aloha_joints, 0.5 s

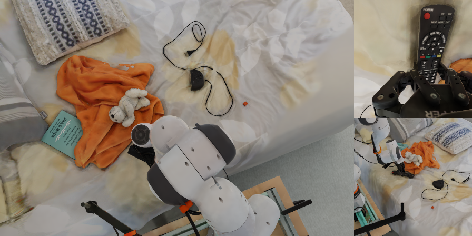R joints 29 31 -16 -138 -48 171 111, 466 108 21, 17 -20 -97, 75 67 -1, 46. Camera 96 172 1396, 29 -12 -95, -37 -93 0
[0.511, 0.534, -0.286, -2.416, -0.844, 2.992, 1.934, 0.52]

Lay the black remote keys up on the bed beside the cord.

[0.204, 0.262, -0.222, -2.532, -0.682, 2.930, 1.420, 0.06]
